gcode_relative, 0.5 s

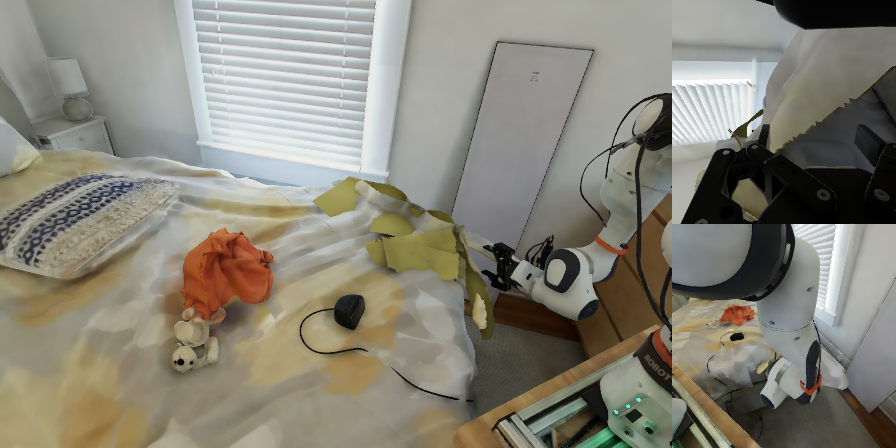R 555 -201 -23, 97 -1 -26, -26 -2 -97, 88. Camera -68 646 712, 75 -35 -56, -40 -91 4

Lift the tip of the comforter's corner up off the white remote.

G91 G1 X14.5 Y-1.7 Z2.1 A0.3 B0.1 C0.3 S88.2
